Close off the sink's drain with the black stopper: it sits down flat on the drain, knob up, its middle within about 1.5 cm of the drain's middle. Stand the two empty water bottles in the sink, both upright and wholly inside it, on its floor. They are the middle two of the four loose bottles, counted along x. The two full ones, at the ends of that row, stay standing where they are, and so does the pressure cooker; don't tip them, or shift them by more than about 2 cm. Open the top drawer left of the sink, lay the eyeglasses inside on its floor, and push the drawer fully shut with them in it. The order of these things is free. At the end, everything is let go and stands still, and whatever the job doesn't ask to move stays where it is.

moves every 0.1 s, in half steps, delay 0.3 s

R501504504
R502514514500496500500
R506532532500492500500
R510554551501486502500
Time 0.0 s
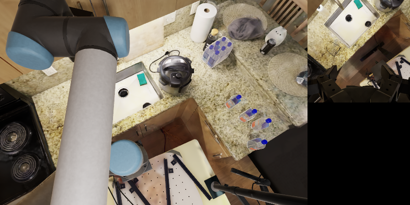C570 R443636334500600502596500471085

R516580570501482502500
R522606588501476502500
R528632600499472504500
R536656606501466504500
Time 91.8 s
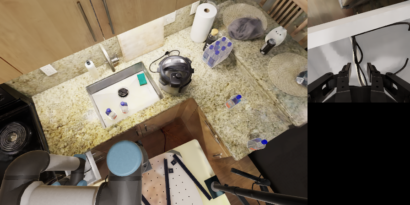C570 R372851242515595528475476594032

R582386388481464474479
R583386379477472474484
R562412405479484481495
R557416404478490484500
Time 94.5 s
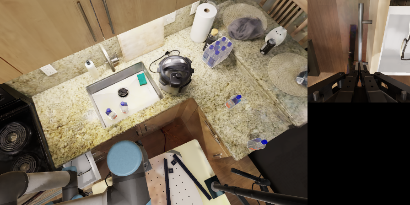C570 R392828211529595514452502588001

R514550485
R512550486
R514550485
R512550486
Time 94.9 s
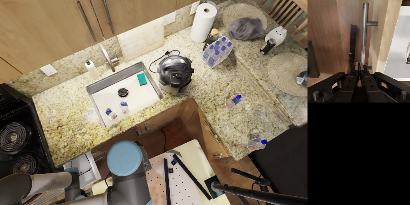C570 R393834209529595514452502588001

R514550485
R515552487
R515552487
R515550487
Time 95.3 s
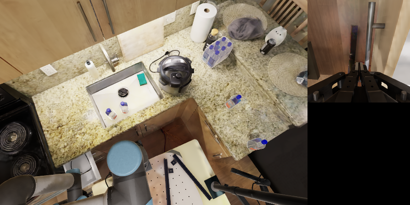C570 R394839207529595514452502588001

R504540501504500501499
R496528514507500502499
R490520528512500505499
R484514537514500506499
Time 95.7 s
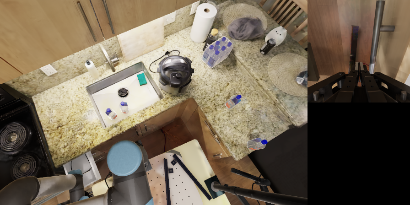C570 R396845206529595514452501588001

R482510543516500505499
R479508547517500507499
R477508547519500507499
R480506542516500505499
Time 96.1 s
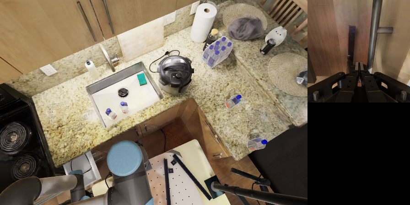C570 R394847208527594519452496588001

R480508542516500505499
R481506544514500506499
R479508547514500506499
R477508547515502508499
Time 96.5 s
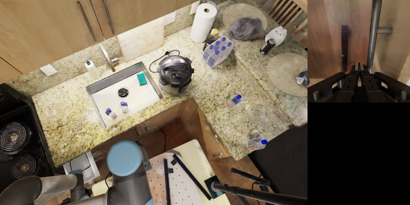C570 R392847213525594525452490587001

R478508549517502507499
R478508549517502507499
R476506550517502507499
R481506544515500508499
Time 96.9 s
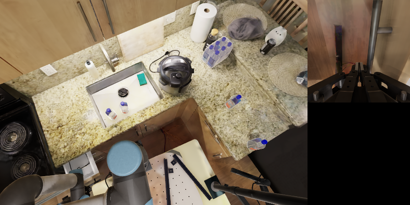C570 R389847218522592531453482586001

R481506544515500508499
R479506545515500508499
R479506547515500508499
R477506547516500510499
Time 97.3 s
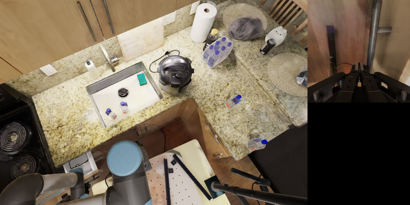C570 R386848224519591537453475585001

R478506549516500510499
R476506550516500510499
R476506550516500510499
R479506545515500508499
